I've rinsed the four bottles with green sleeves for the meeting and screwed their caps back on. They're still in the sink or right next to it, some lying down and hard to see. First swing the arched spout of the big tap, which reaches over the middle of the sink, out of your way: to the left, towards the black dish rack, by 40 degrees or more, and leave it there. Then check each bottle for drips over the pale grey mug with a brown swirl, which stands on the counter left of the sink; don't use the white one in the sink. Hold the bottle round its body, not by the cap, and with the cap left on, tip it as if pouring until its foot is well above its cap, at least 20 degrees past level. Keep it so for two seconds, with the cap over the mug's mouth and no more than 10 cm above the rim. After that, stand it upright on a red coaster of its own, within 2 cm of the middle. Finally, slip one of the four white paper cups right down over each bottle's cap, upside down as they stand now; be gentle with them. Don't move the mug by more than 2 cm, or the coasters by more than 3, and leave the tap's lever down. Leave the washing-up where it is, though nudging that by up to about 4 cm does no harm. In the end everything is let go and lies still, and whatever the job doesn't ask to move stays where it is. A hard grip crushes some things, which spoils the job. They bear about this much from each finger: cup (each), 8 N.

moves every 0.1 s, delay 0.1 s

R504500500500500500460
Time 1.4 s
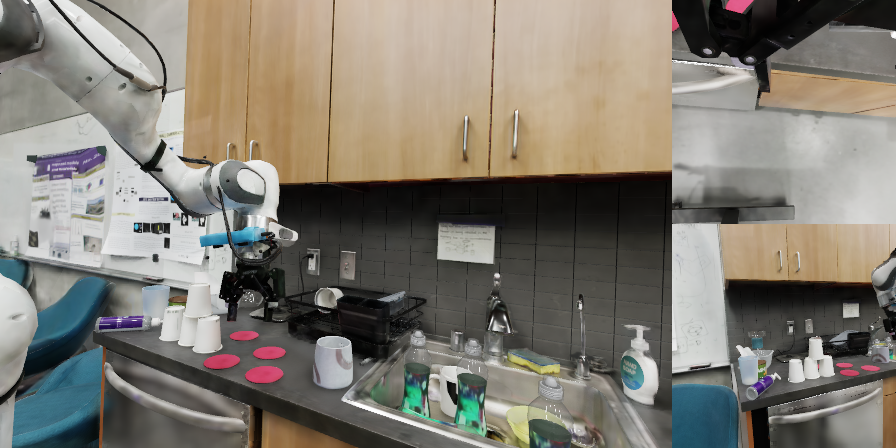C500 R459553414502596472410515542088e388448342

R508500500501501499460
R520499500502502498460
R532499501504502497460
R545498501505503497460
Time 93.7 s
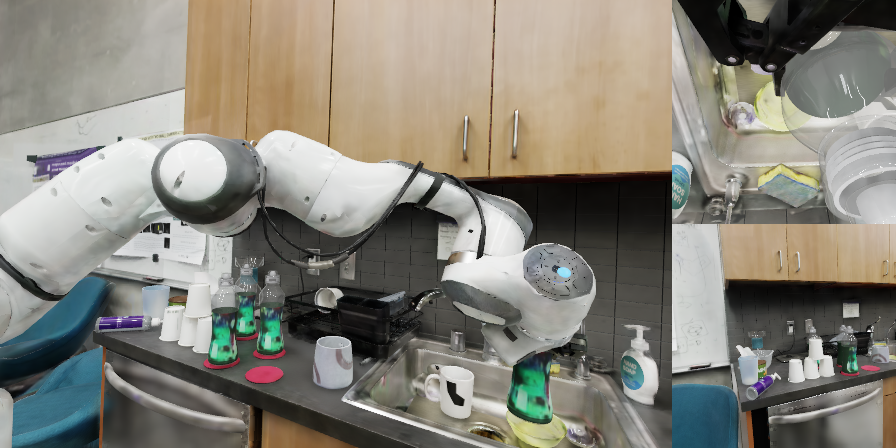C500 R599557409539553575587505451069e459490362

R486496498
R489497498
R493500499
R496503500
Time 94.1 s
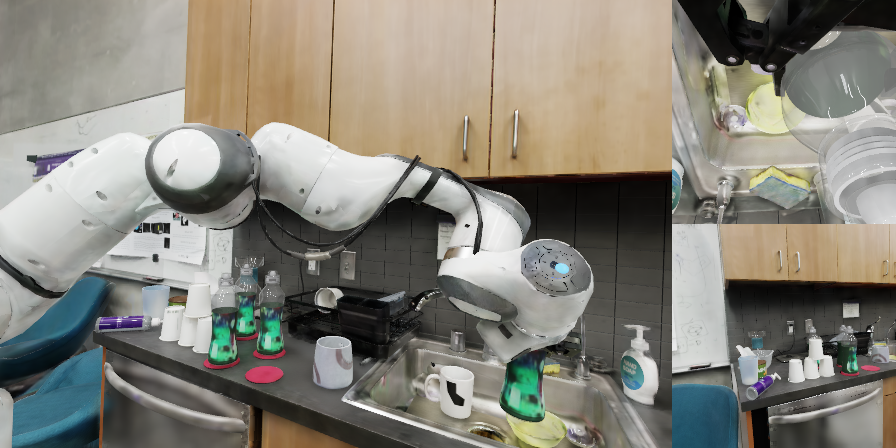C500 R595555409537553576588506453069e457487361

R500504500
R502503501
R503501501
R504500501
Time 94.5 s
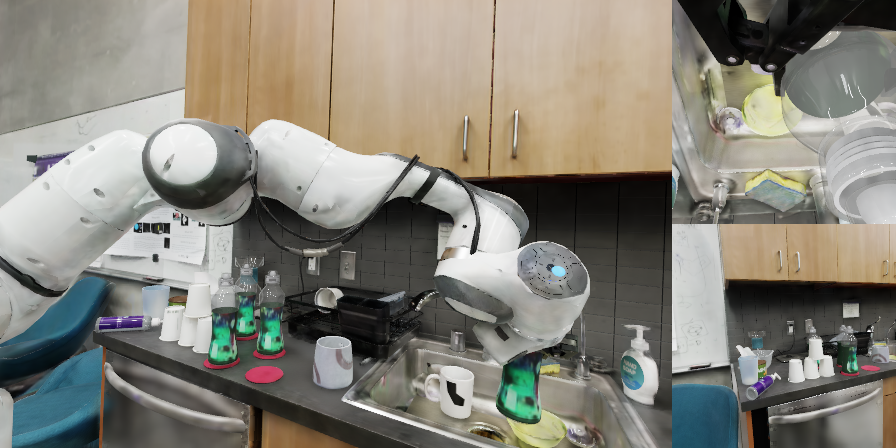C500 R594556409537553576588507453069e457486361

R504500501
R504500500
R504500500
R504500500
R504500500
R503500500
R503501500
R503502500
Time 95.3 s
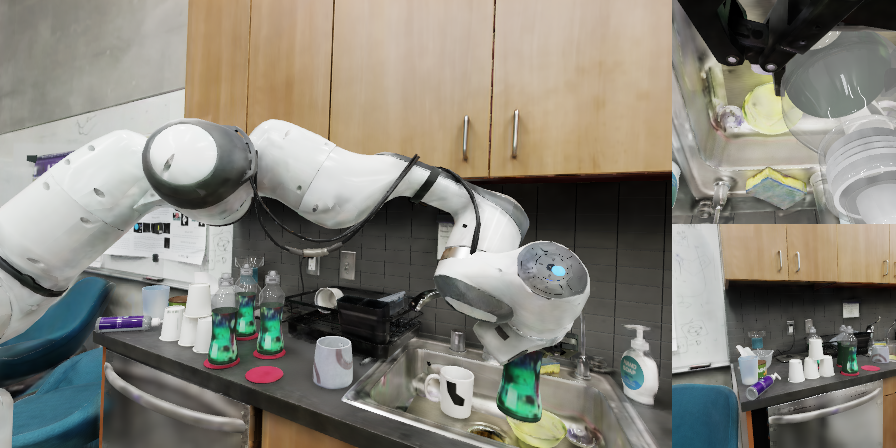C500 R594556409537553576588506453069e457486361

R503502500
R502502500
hold
hold
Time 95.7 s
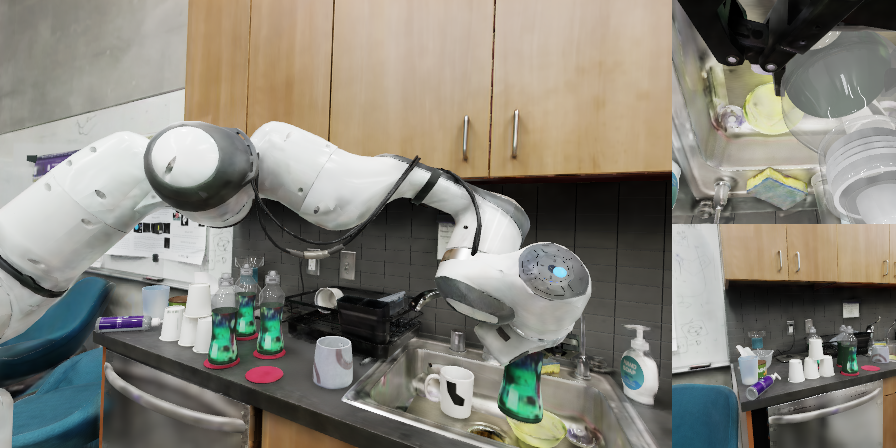C500 R595556409537553576588506453069e457487361

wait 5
R496499501501500502490
R492498502501499504490
R481496506503499509490
R469494509505497513490
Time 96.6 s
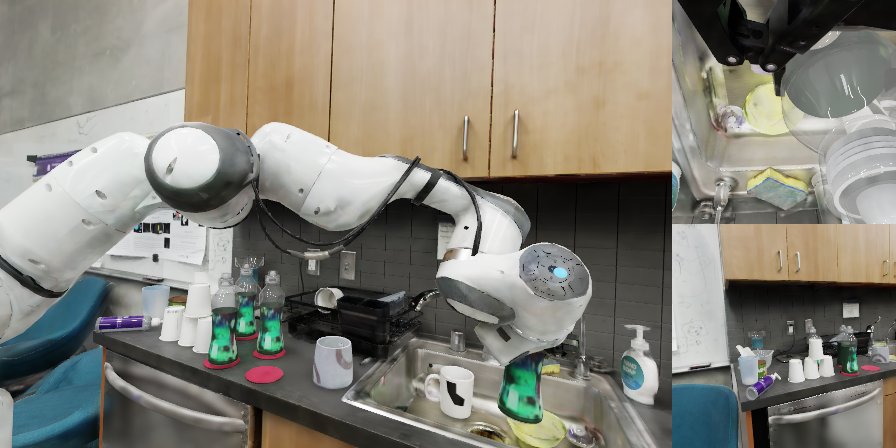C500 R595556409537553577588508453069e457487361

R457492511506496518490
R448490511507495520490
R443488510507495522490
R440487509507495523490
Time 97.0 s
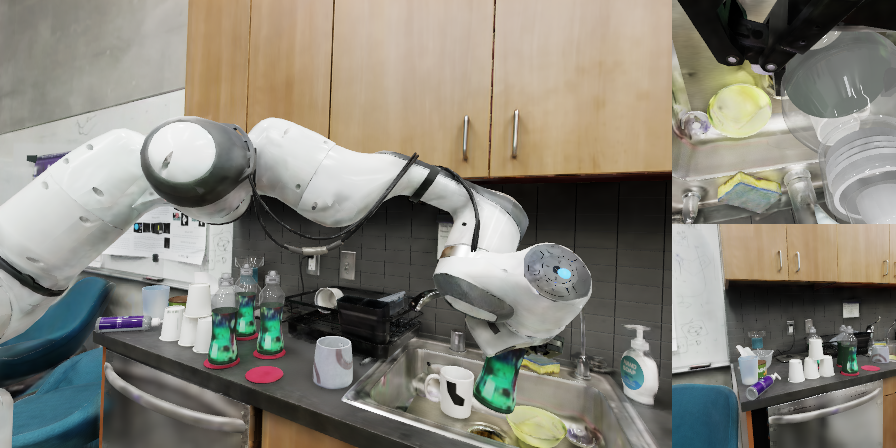C500 R587555414527551581587524456069e456485361

R438487508506495524490
R437487509506495524490
R437487509506495524490
R437487510506495524490
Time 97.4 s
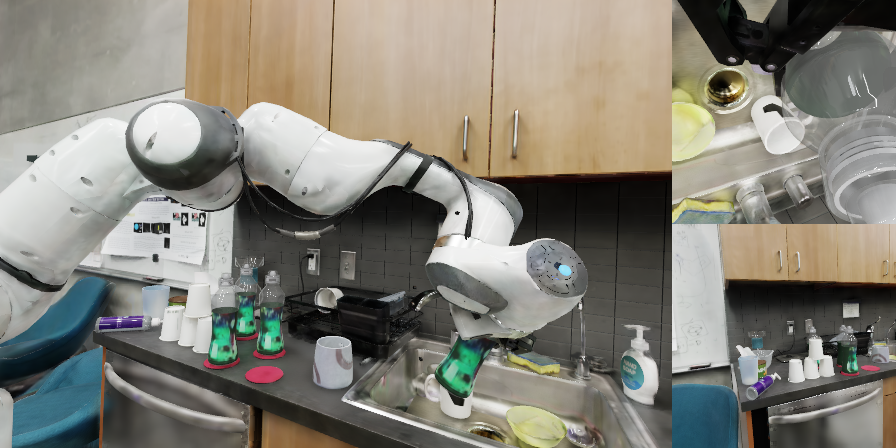C500 R574552418512549586581545463069e453480360

R437487510505495524490
R437487511505494524490
R437487511505494524490
R438488511505494524490
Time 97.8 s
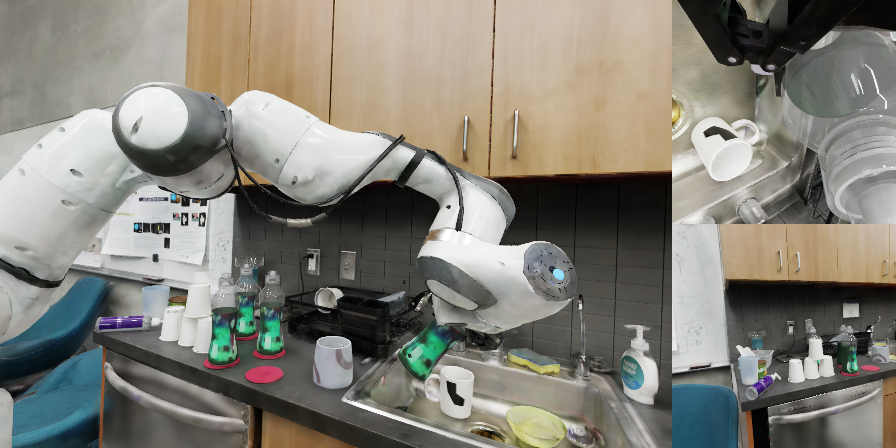C500 R560549422498544590570565470069e450476359

R439489510505494524490
R439489510505494524490
R439489511504494524490
R439489511504494523490
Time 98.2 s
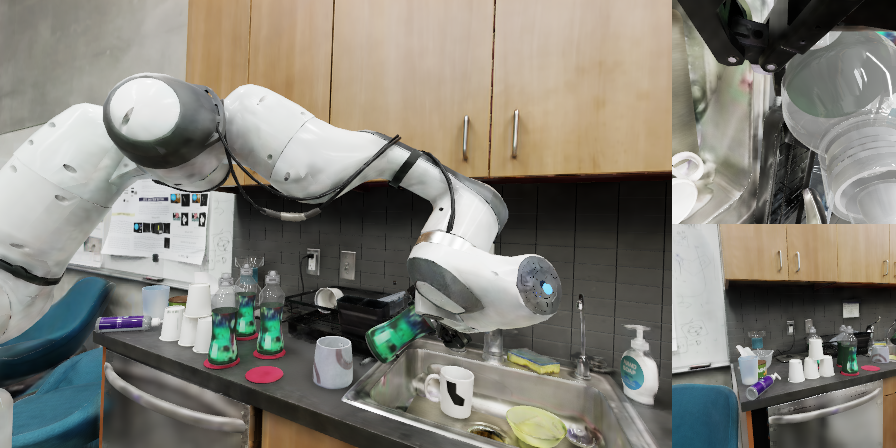C500 R546547426484536592554581478069e448474359

R439490512504495523490
R439490512504495523490
R440490513505495523490
R441489513505495523490
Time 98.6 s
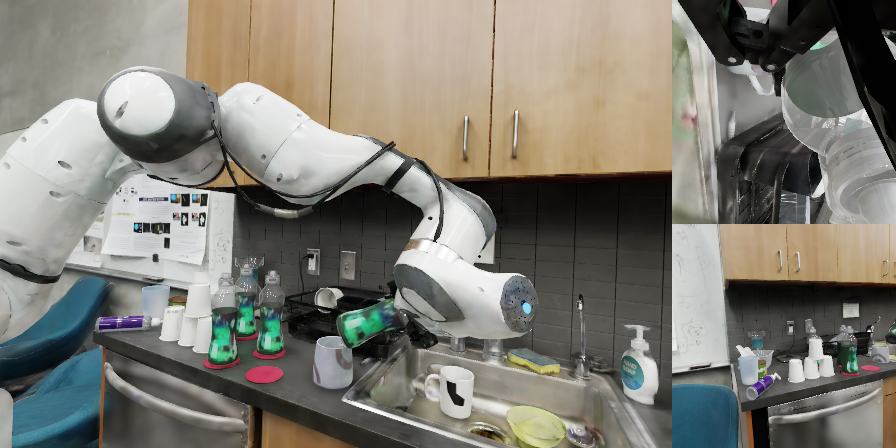C500 R532546431472527592536592484069e446472359

R443490514505496523490
R443490514505496523490
R443490515505496523490
R443490515505496523490
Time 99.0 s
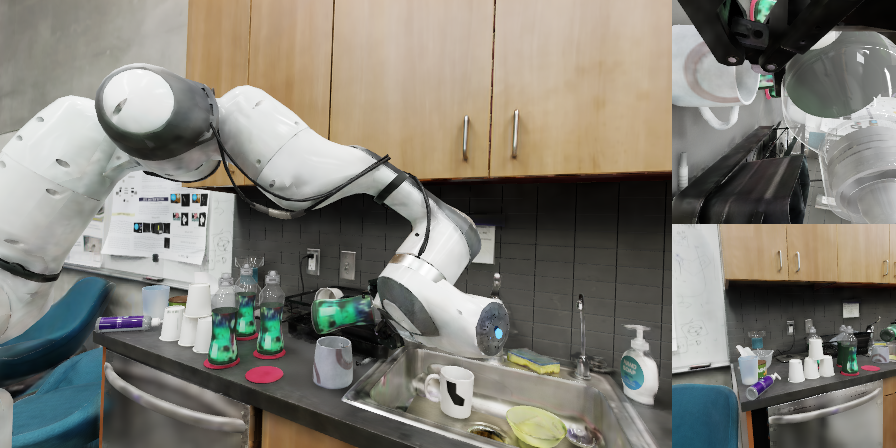C500 R519545436462515591516598490069e445471359

R444491515505496524490
R444492515505496524490
R444493515505495525490
R445493515505495525490
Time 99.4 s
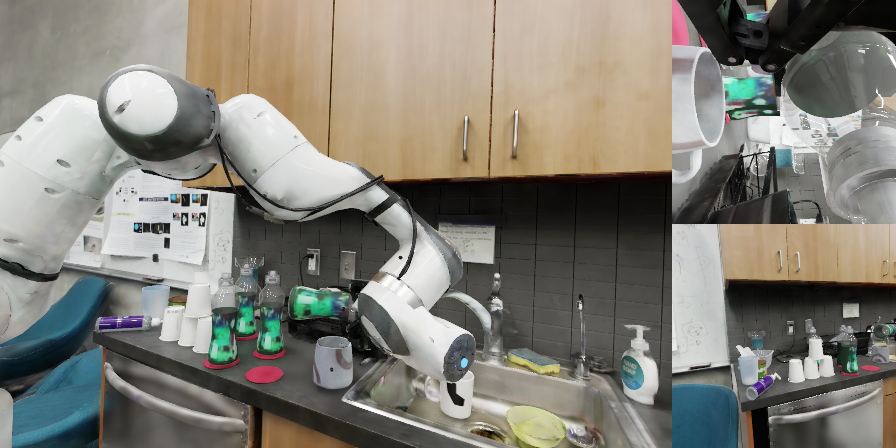C500 R505545441457501590494600496069e444471360

R458493510503497519490
R463494509503497518490
R466494508502497517490
R467494508503497517490
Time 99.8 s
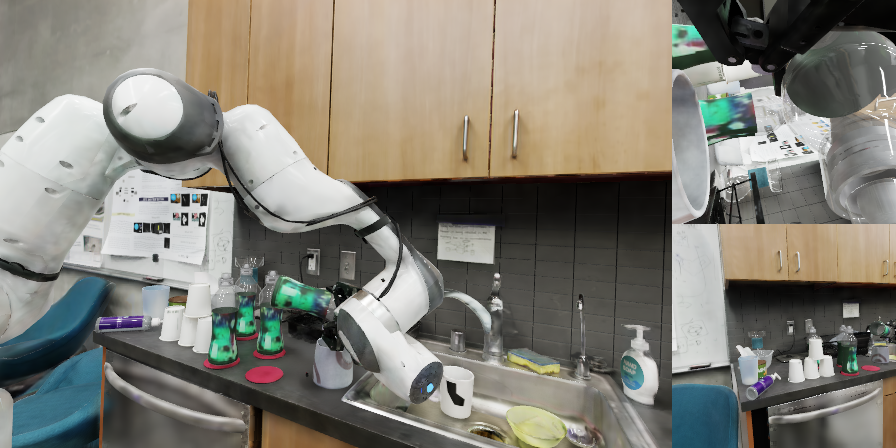C500 R495545445455488588474597500069e444471361

R472495507502497513490
R475496506502497512490
R478496505502497511490
R480496505502498510490
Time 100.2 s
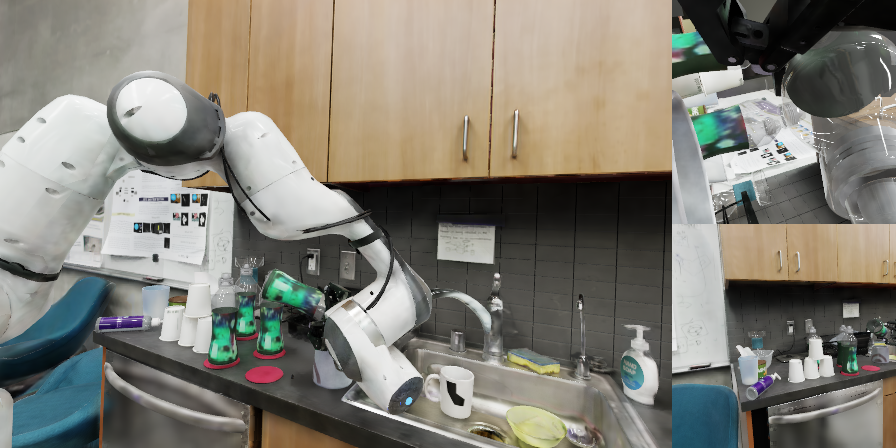C500 R489545448455481587462593501069e444471362

R480496505502498509490
R481496504501498509490
R481496504501498509490
R481496504501498509490
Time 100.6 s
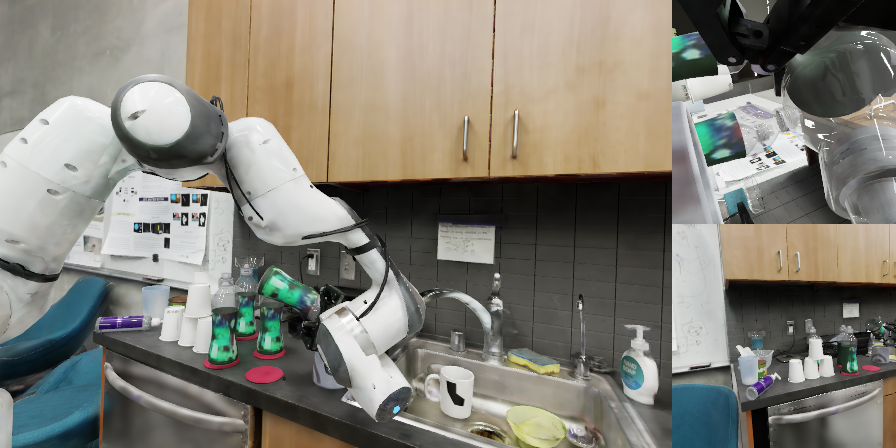C500 R486545449456476587455589502069e444471362

R483496503502498507490
R486496502501498505490
R489496501501498503490
R490495501501498502490
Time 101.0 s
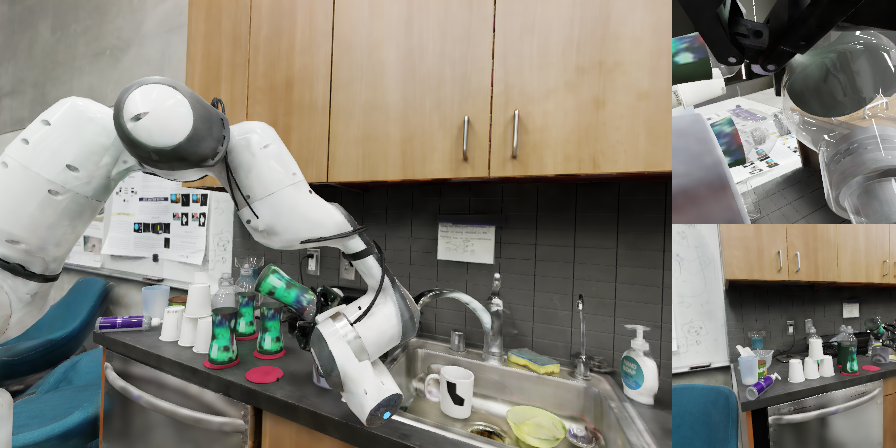C500 R484546450457473586451587502069e444472362

R491495500
R491495501
R492496501
R493497500
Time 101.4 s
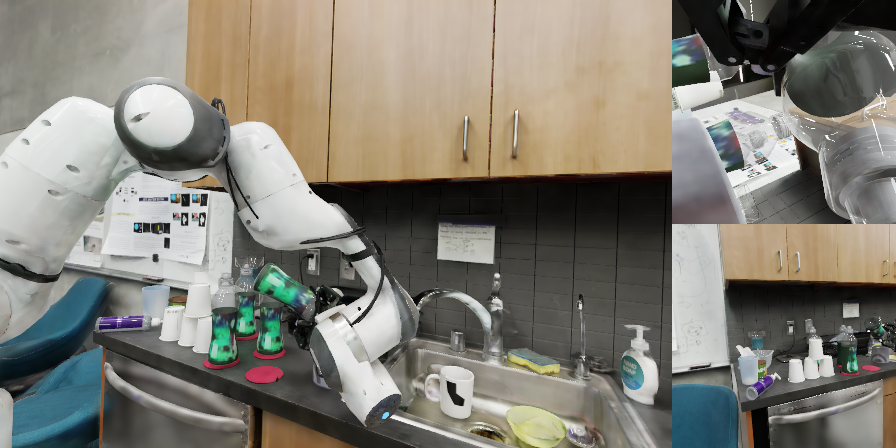C500 R483545450456472585450587503069e444472363

R495498500
R498498499
R499498499
R500498499
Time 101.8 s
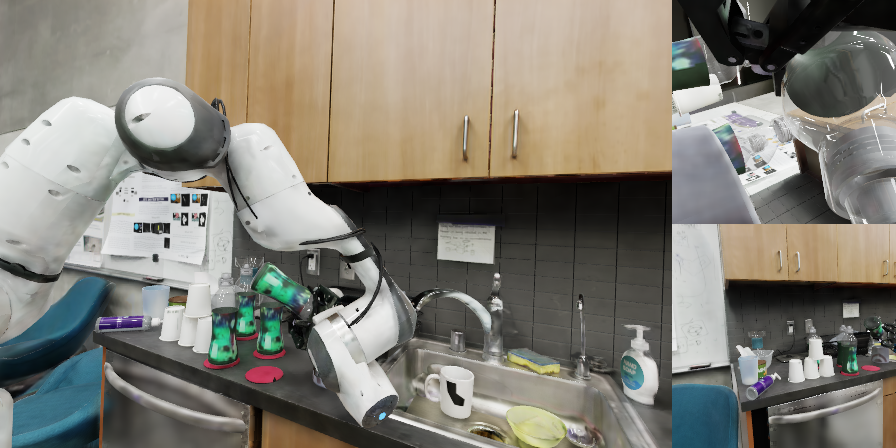C500 R482545450456471585449586503069e444472363

R500498499
hold
hold
hold
hold
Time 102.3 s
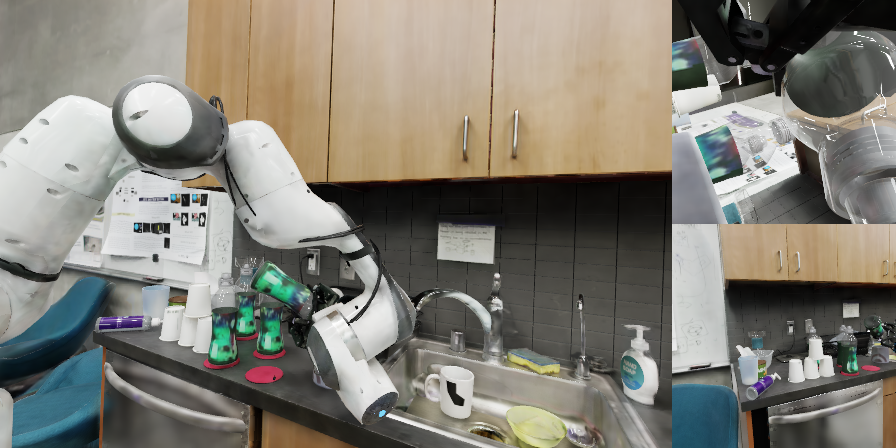C500 R481544450456471585450586503069e444471363

R501502499
hold
hold
hold
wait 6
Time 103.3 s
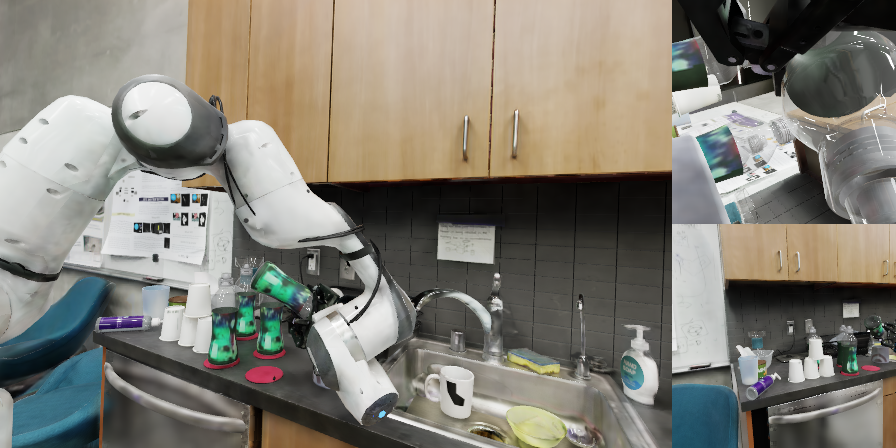C500 R481544450456472585449586503069e444471363

hold
hold
hold
hold
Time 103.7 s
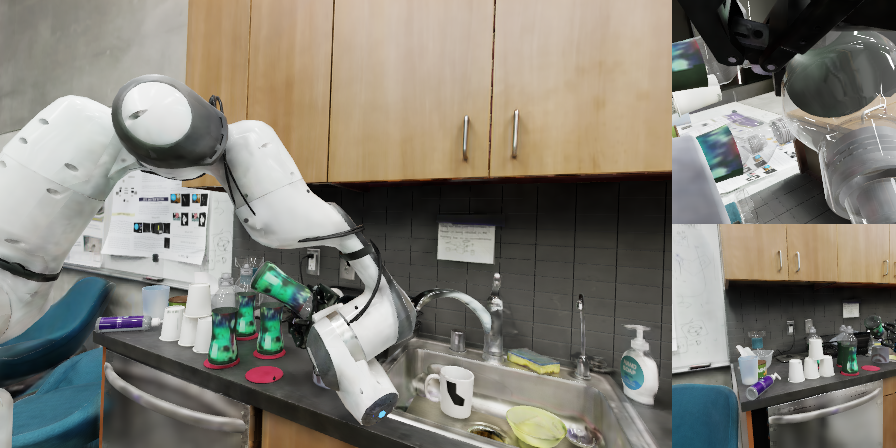C500 R481544450456472585449586503069e444471363

hold
hold
hold
hold
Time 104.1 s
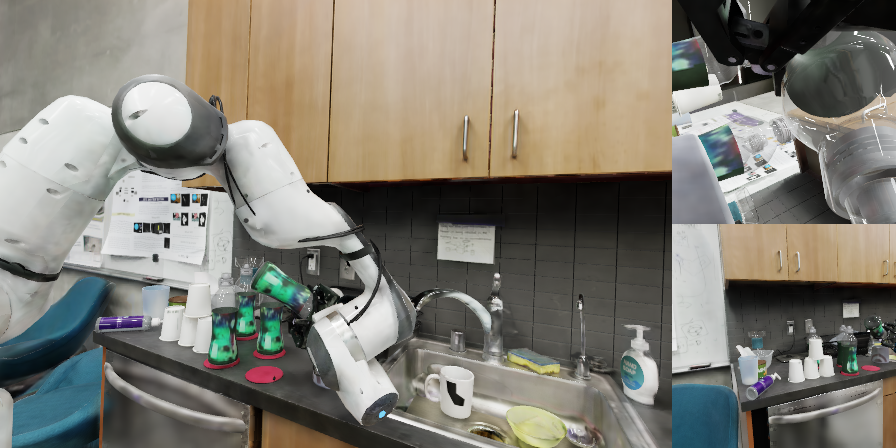C500 R482544450456472585450586502069e444471363

hold
hold
hold
hold
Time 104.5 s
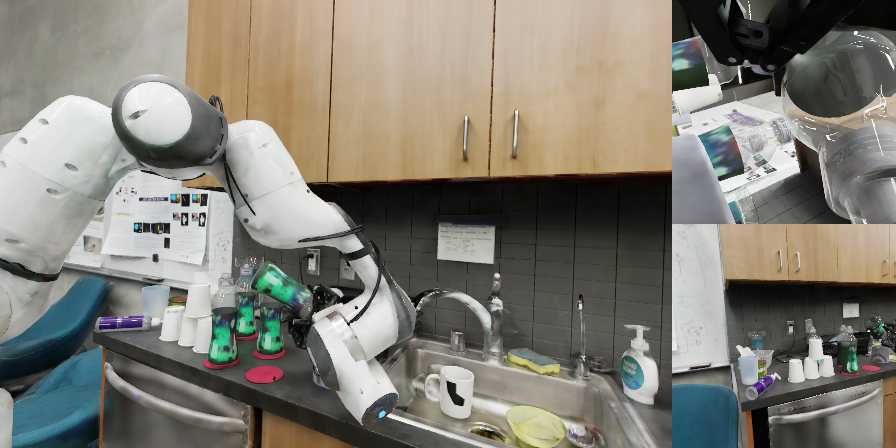C500 R482544450456472585450586502069e444471363

hold
R499500500500500498490
R498500500500500496490
R495500499501500489490
R493499499502500482490
R491498499503499476490
